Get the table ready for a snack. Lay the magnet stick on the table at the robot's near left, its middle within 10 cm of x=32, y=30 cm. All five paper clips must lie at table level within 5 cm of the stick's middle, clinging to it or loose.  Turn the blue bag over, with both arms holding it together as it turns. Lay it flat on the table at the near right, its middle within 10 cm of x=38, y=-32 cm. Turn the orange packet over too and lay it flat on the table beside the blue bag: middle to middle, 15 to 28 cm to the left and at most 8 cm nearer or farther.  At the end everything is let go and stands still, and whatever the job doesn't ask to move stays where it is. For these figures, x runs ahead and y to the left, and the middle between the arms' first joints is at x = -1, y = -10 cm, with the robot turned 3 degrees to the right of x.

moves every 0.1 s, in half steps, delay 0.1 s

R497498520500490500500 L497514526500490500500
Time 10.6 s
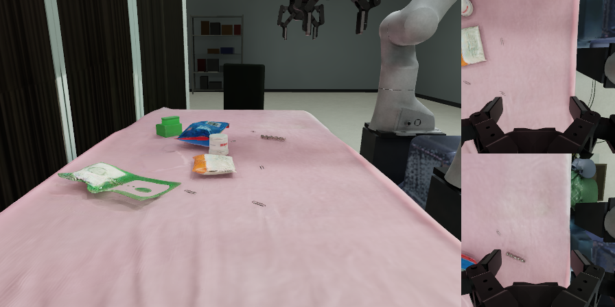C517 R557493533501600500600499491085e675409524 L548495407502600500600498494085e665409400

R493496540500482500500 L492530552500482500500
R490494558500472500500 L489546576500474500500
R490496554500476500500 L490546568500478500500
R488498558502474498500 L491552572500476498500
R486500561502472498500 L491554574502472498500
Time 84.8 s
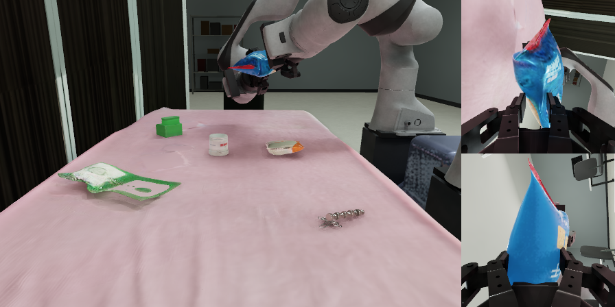C517 R523508483514462409531589467053e574435529 L531507468481530594473407524027e624401401

R496498496516502445490 L500494514514506441490
R496500496516502445490 L498494514514506441490
R496500496516502445490 L498494514514506441490
R496502496516502445490 L498494512516506439490
R496502494516502445490 L496494512516506439490
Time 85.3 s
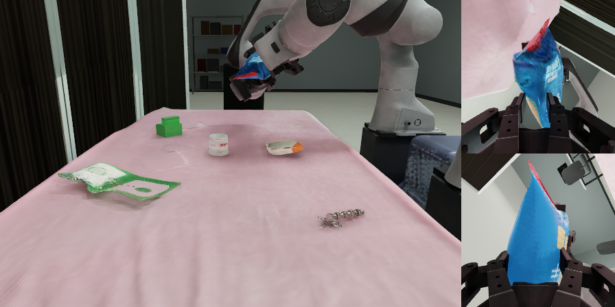C517 R523508483502467406559576474053e579428529 L530505468490526596443419516027e619402402

R496502494516502445490 L496494512516506439490
R496502494516502445490 L494494510516506441490
R496502494516502445490 L494494510514506441490
R496504492516500445490 L494494510514508441490
R496504492516500445490 L492494510514508441490
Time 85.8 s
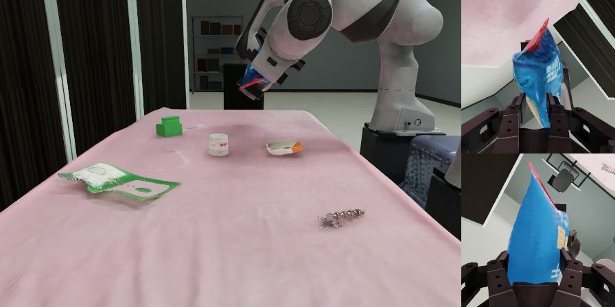C517 R523508483491477403584551480053e587421529 L529504468499518598417445509027e610404404

R496504492516500445490 L492494508516508441490
R496504492518500445490 L492494508516506441490
R496504492518500445490 L492494508516506441490
R496504492518500445490 L490492508516506441490
R496504494516500445490 L490492510516506441490
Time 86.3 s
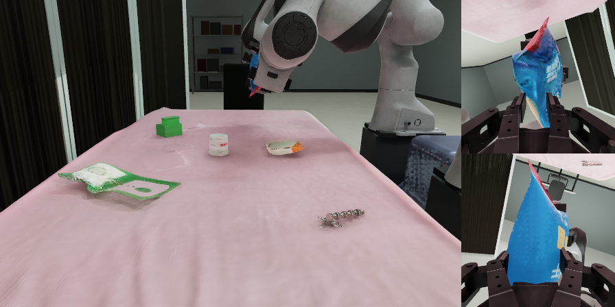C517 R523508483485488402596524483053e594415529 L528503468503509600404473505027e603406405

R496504494516500445490 L490494510516506441490
R498506496518498447490 L490494512516506441490
R498506498518498447490 L490496512518506441490
R498506498518496447490 L490496514518504441490
R498506498518496445490 L490496512518504441490
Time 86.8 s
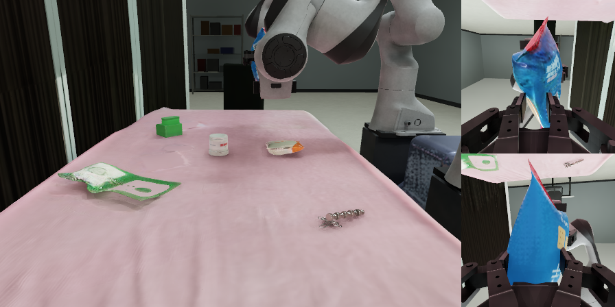C517 R523508482482501402598491482053e603410529 L526503467505500600400506505026e596409406

R498506498518494445490 L490496512518504441490
R500506496518494445490 L488496512518504441490
R498506498518494447490 L488496512518504443490
R498506496520494447490 L486498512518504443490
R498506496520494447490 L486498510518504443490
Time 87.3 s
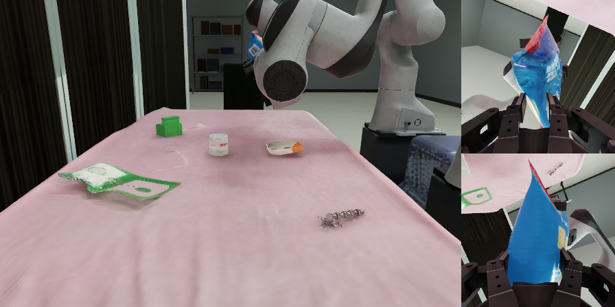C517 R523508483485514402589459481053e609407529 L525503467503489599408540507026e590412406

R496506496520492445490 L484498511518504443490
R496508496518492445490 L482498511516504443490
R496508496518492445490 L482500511516502443490
R496510496518492445490 L482502511516502443490
R498510496518490445490 L484502511518502443490
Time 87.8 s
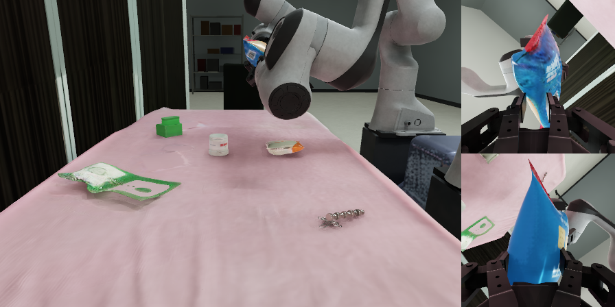C517 R523507483491525404570433476053e611406529 L524504467498480598427567512026e585415407

R500510494518490445490 L486502508518500441490
R500510494518490445490 L486504508518500441490
R500512492518490445490 L486506508516500441490
R500514492518488443490 L486506506516500441490
R500514490518488443490 L486508506514500441490
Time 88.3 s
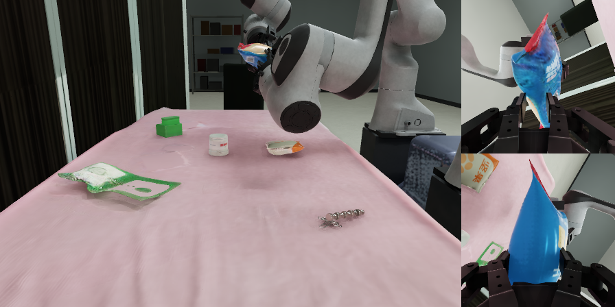C517 R523507483501533406544415470052e611406528 L523505467490473596454586520026e583417407

R500514490516486443490 L486508506516500441490
R500514492514486443490 L488510508516500441490
R502514492514486441490 L488510508516500441490
R502514492511486458490 L490508508511500458490e498500492
R504514492507486474490 L490504510507500474490e500500492
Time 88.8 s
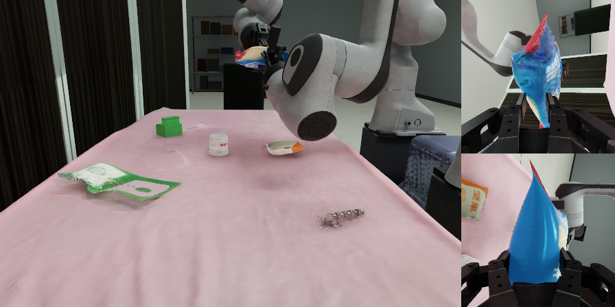C517 R523507483512538408514408464051e608408527 L522506466480470593485595527026e582417407

R504514494504486486490 L490502510504500486490
R504514494504486490490 L490500512502500490490
R504514496504486492490 L490500514502500492490
R504514496504486494490 L490500514502500494490
R506514496502486494490 L490498514
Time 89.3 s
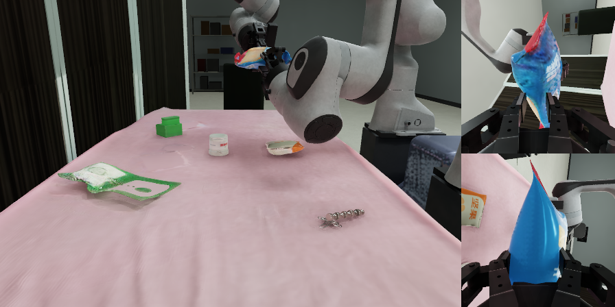C517 R522507483516538409508408463051e606409527 L522507466478469592491595529026e582417405

R506514496502486494490 L490498514
R506514496502486494490 L492500514
R506514496502488494490 L492498514500502494540
R506514498502488494490 L492498512500502494540
R506514498502488496490 L492498508500502496540
R502514500504488496490 L494500502500502496540
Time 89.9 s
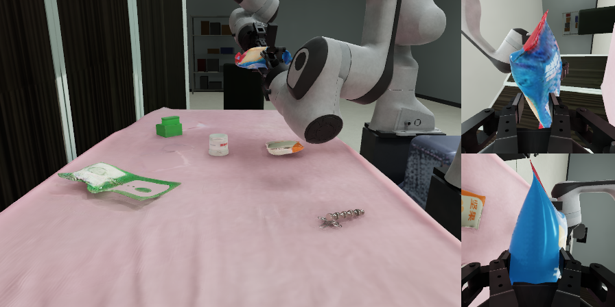C517 R523507482517538409508407463050e605409527 L522507466478469592491595530038e582417405

R489516534504492498490 L499498478500502496540
R474512569 L504494454500500496534
R469508587 L508494442500502496525
R476516601502504502490 L516490429500502496517
R486524605504504504490 L521486425500502496509
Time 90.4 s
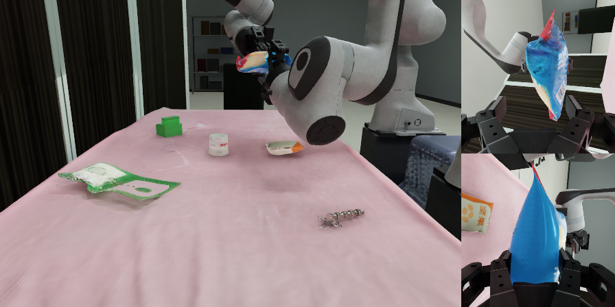C517 R523509487522539411507408462050e601411527 L522507461477469592491595529080e582417403

R496530600504504506490 L524484429
R511542590506506506490 L524476431
R523552581508510508490 L526470431502504496500
R533560575510512508490 L526466431502504494500
R530550557508510510490 L520470447502504494500
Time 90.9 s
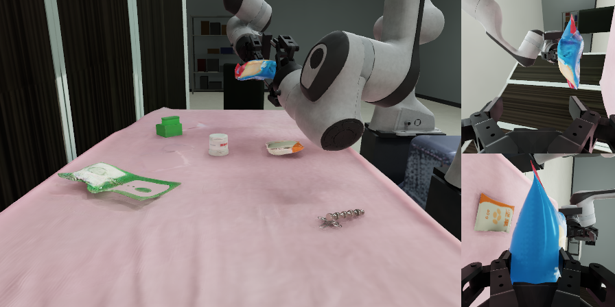C517 R523516503519543412504410457050e598413530 L525505449477469592490595529085e584416399

R534554555510512510490 L520456449500502494500
R538556559512514512490 L522444451
R544564564514516512490 L524430445
R538548555510512512490 L522438453
R542548555510514512490 L519456469
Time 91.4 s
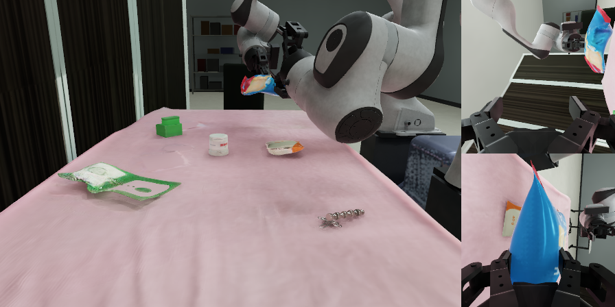C517 R529527512513548413501413451050e598413531 L527499439477470592491595529085e589413395

R542550557512514512490 L516474485502504496500
R546560562514514512490 L514488498502504494500
R538544551512512512490 L512494500502504494500
R536552547510510512490 L512494500502504494500
R532562545508510510490 L510494500500504494500
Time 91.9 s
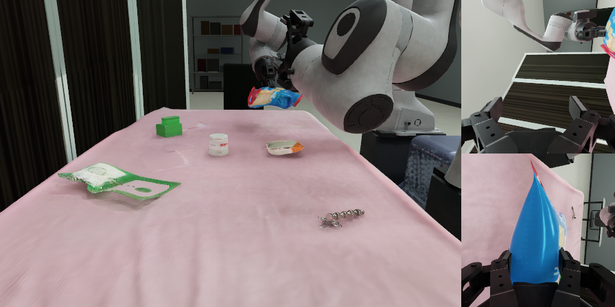C517 R535537520507554416499416446050e598413533 L528495436477469592491595529085e594410394

R530570545508508510490 L508494498
R525586541506508510490 L506494498
R517598535504506510490 L502496496
R509594530502506510490 L502498496
R503578522502506508490
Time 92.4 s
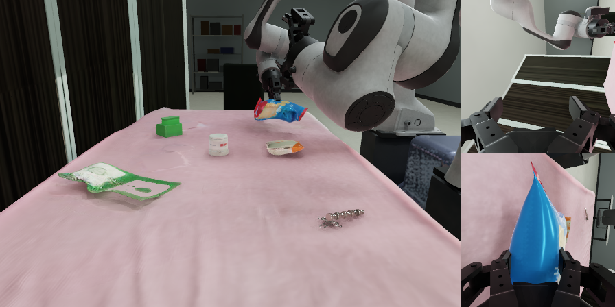C517 R541550526505557418499418443050e594416534 L529494436478469593493595530085e595410394

R493558518502506508490
R486538514502506510490 L498504500
R483522515502504510490 L498504502
R482510509502504510514 L498504502
R484502503502506510509 L498504502
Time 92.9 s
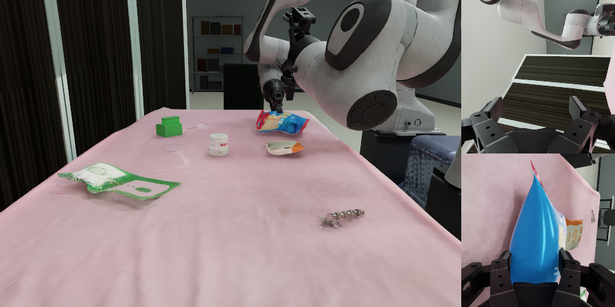C517 R543558526505556418498418443050e587421534 L529494436477470593494595530085e595410394

R486498498502506510521
R488496494502506510514
R489496520502506510514
R490496544504506510506
R490494570504508510506
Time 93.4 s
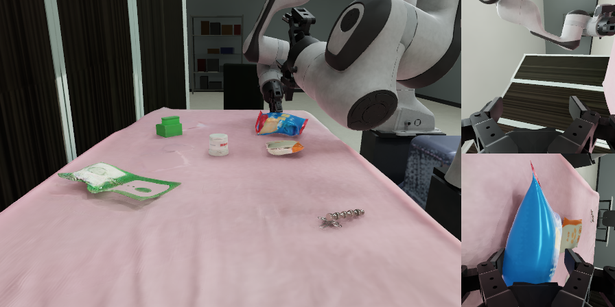C517 R542558525505556417499417444072e587421535 L529494436477470593494595529085e595410394

R493490588504506508500
R497468590502504508507
R501444584500500506500
R500434570
R500416550
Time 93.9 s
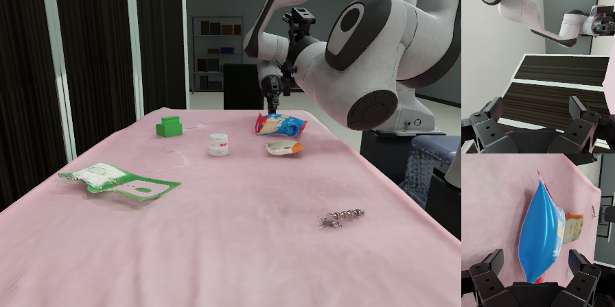C517 R541553538503557418499418443080e589420538 L529494436477470593494595529085e595410394

R501404536
R503400526
R505420518
R507430516502504504505
R508442512502504502505
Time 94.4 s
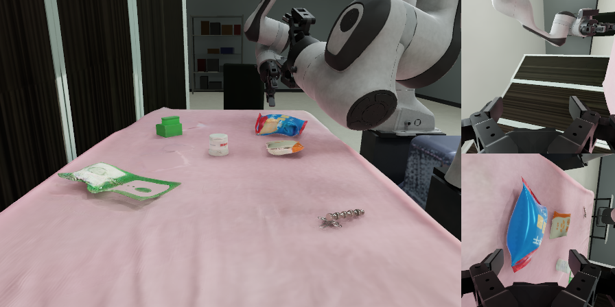C517 R539540542503557418500418443081e596415540 L529494436477470593494595529085e595410394

R512448510
R514452508
R514458508
R514464508
R514468508
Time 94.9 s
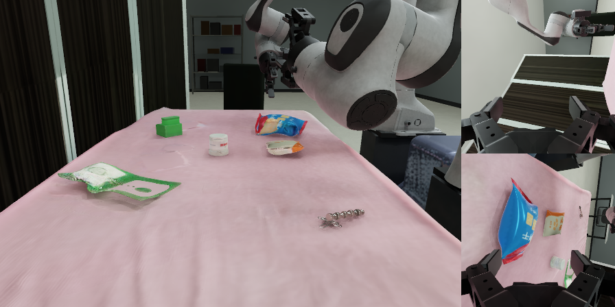C517 R539533543503558418500418442085e601412540 L529494436477470593494595529085e595410394

R514470506
R514470506
R514472506
R514478506
R514482506
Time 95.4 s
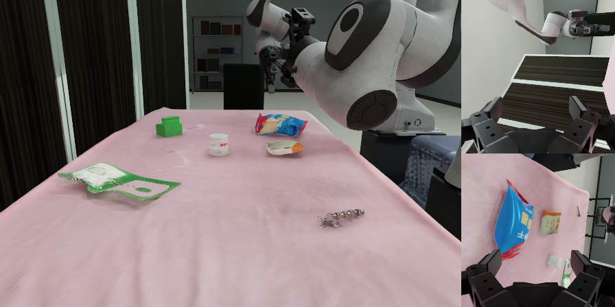C517 R539529544503558418500418442085e604410540 L529494436477470593494595529085e595410394

R514488506
R516490505
R516490505
R516490505
R512490504
